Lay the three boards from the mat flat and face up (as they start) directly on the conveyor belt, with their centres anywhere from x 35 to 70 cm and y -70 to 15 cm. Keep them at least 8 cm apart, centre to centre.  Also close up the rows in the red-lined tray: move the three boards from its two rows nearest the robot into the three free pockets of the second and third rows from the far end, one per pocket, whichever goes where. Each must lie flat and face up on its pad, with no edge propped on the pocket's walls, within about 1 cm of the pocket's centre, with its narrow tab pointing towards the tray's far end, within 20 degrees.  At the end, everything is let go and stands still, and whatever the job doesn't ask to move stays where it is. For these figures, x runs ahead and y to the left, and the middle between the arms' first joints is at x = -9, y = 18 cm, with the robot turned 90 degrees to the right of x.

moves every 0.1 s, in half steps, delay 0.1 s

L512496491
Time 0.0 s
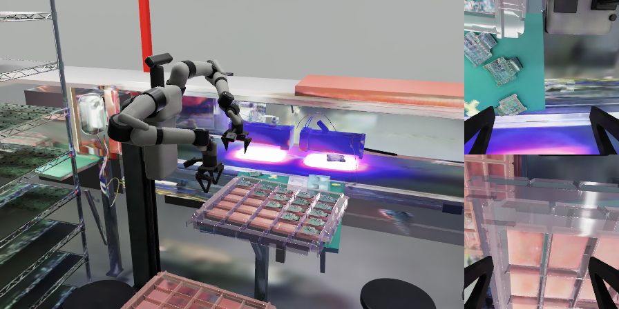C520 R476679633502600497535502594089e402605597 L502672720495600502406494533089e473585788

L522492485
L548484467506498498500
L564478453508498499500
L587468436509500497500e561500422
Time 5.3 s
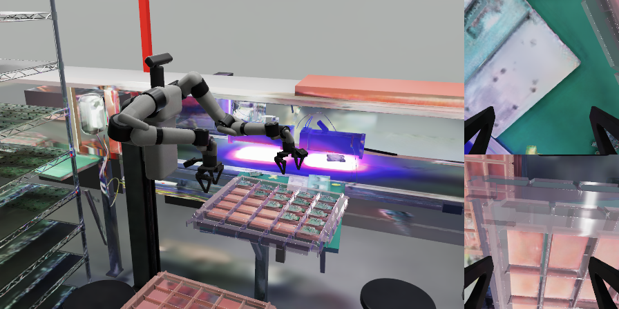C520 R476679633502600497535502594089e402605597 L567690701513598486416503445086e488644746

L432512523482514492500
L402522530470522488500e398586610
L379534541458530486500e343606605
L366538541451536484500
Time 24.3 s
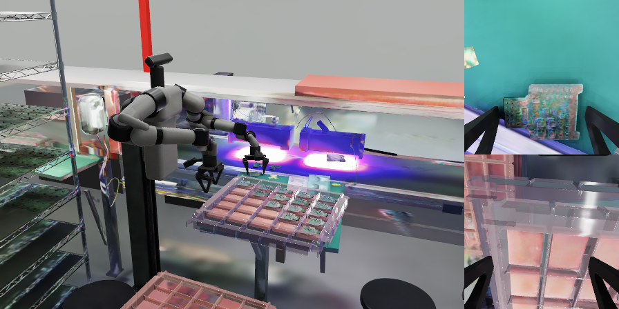C520 R476679633502600497535502594089e402605597 L528711744503597475401499485080e448649795

L504500500
L504500500
hold
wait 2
L500500500500500500475
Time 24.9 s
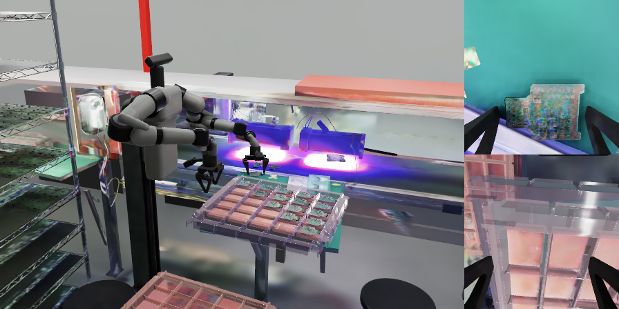C520 R476679633502600497535502594089e402605597 L529711744504597475401500485080e448649795

L500500500500500500475
L500500500501500502487
L500500500501500502490
L501500502500500500490
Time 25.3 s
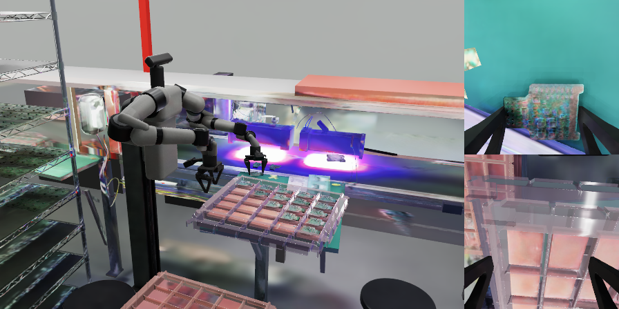C520 R476679633502600497535502594089e402605597 L529711744504597475401500485066e448649794

L499500503500500500490
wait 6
L498484501
L499468503
L483466530499484503490
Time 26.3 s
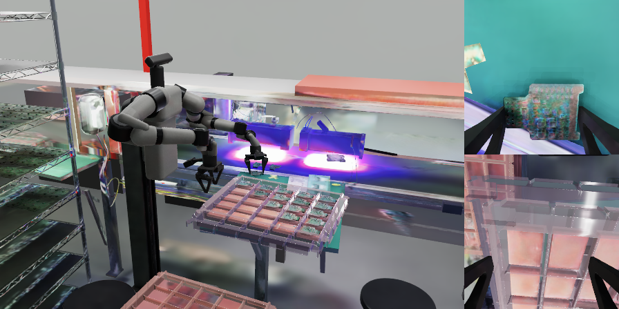C520 R476679633502600497535502594089e402605597 L530708744505597475401502485066e446649795

L467474561499466503490
L449498587498446505490
L438514591494434507490
L441516594496428506490
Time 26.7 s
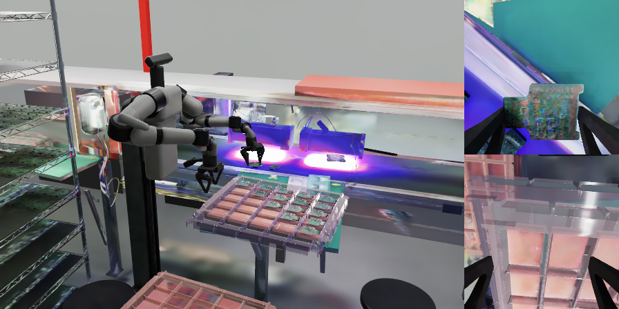C520 R476679633502600497535502594089e402605597 L525703760513597478409503458066e437651795

L448512590497428503490
L455510598498432501490
L455514604500436500490
L465530579500460500490
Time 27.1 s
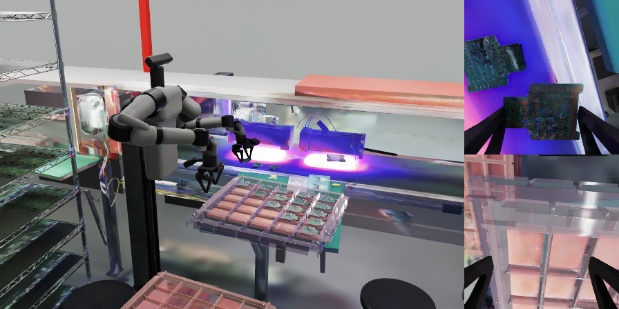C520 R476679633502600497535502594089e402605597 L516705779521597484440500420066e423657790

L476544550499482503490
L489536521500494500490
L495526504
L499516496
